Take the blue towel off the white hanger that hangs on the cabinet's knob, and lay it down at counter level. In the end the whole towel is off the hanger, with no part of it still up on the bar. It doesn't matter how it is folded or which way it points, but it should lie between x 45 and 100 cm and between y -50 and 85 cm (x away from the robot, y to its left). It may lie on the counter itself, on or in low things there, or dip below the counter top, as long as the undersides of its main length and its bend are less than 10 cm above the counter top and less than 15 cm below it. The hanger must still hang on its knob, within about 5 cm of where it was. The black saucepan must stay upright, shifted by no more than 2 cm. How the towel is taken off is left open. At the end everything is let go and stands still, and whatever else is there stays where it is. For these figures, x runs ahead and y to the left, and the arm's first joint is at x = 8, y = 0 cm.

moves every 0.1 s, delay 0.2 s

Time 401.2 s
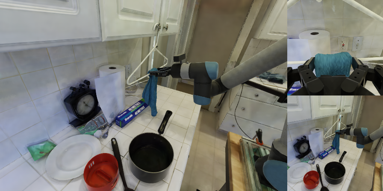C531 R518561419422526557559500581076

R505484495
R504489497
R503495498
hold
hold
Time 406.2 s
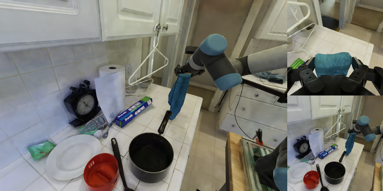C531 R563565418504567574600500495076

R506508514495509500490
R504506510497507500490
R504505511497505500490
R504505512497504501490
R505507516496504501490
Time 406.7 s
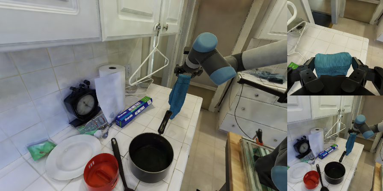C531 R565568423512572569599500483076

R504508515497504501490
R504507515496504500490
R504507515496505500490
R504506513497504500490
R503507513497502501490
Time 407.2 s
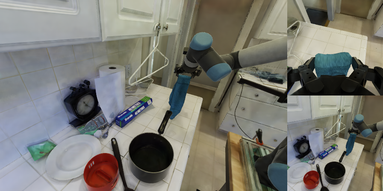C531 R567571429515575564597500477076

R503508513
R502509515497500501490
R502510515
R502509515497500500490
R503510515497500500490
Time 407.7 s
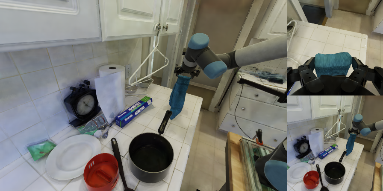C531 R569574435516578560597500474076

R503509515497500501490
R502508512
R502508511498500500490
R502509512498500500490
R502510514497500500490
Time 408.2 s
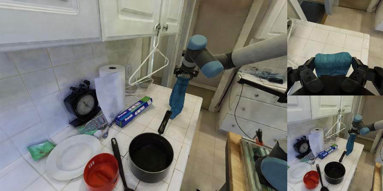C531 R571578440515580557597500474075

R502510514497500501490
R502511514
R502511514498500501490
R502511514498500500490
R502508512
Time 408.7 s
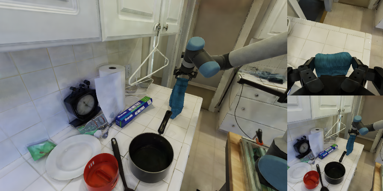C531 R572582446514583554597500475075

R502510511498500500490
R502511511497500501490
R502513513497500501490
R502512513
R502512513498500500490
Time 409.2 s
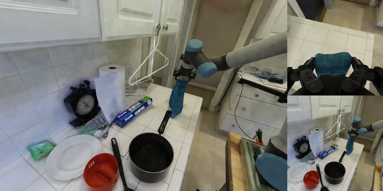C531 R573586450514584552597500475075

R502512513497500500490
R502513513497500501490
R501511510
R501511510498500501490
R501511510
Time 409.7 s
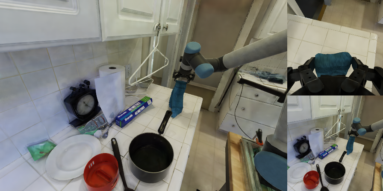C531 R575592456513587548597500475075

R502513512497500500490
R502514512
R502514512497500500490
R502514511497500501490
R502513511497500501490
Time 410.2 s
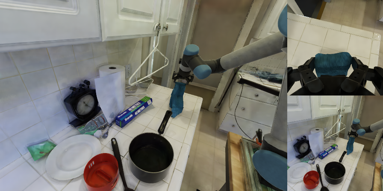C531 R576597460512588546597500475075

R502511510
R502512510498500500490
R502513510
R502515510497500500490
R501515510497500501490
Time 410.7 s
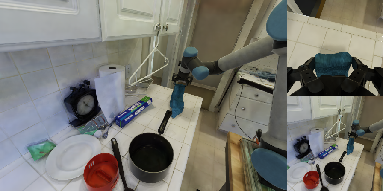C531 R577602464511590543597500475075

R501515510497500501490
R502515510497500501490
R502515510
R502513509
R501513508498500500490
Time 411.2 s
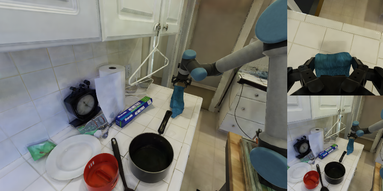C531 R578608468510592539597500475075

R501513508
R501514508497500500490
R501513508
R501511507498500501490
R501511506
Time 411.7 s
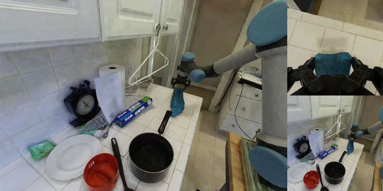C531 R579614471510593536597500475075

R501510506
R500509506499500500490
R500508505
R500507504498500500490
R501507504
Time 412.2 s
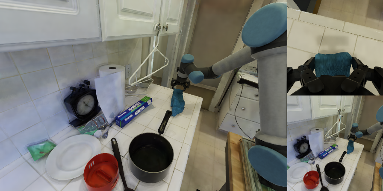C531 R579617473509593535597500475075

R501507504
R501507504
R500506503
R500504503
R500504502
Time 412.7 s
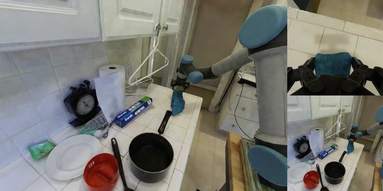C531 R580620474509594534597500475075

R500504503
R500505503
R500505502
R500505502
R500505502
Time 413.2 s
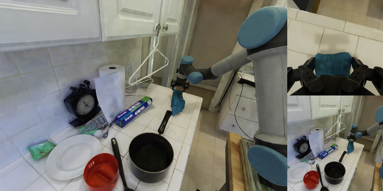C531 R580621475509594534597500475075

R500505502
R500505502
R500505502
R500505502
R500505502
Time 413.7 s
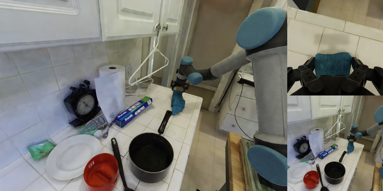C531 R580622475509594534597500475075

R500505502
R500504502
R500503502
R500502502
R500502502
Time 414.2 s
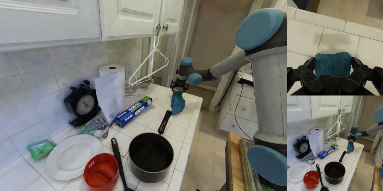C531 R580623476509594534597500475075

R500502501
hold
hold
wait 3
R499500499499500500514
R499499499499500500510
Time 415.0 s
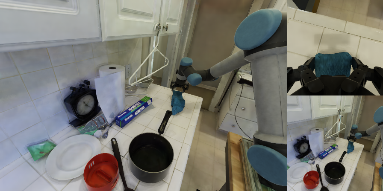C531 R580623476509594534597500475075

R499498499499500500510
R499497499500500500505
R499489497
R498481495
R497468490
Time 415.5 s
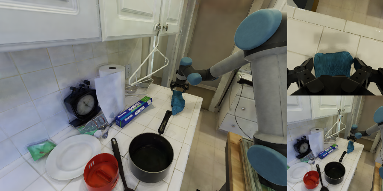C531 R580623476509594532597499475085

R496461487
R496452483
R495450482
R497466488
R498484495
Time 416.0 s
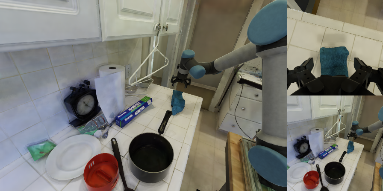C531 R579609471509594532597499475085

R500496500
R500496500
R500496500
R500496500
R500497500
hold
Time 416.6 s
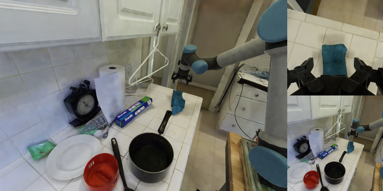C531 R578603469509594532597499475085

hold
hold
hold
hold
hold
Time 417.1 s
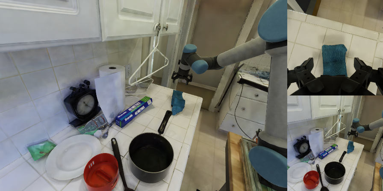C531 R578602469509594533597500475085

hold
hold
hold
hold
hold
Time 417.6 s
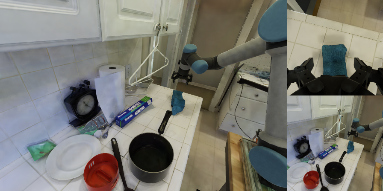C531 R578602469509594533597500475085

hold
hold
hold
hold
hold
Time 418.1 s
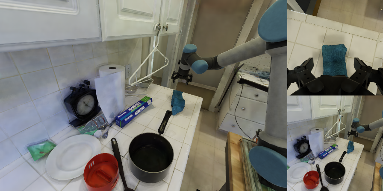C531 R578602469509594533597500475085

done
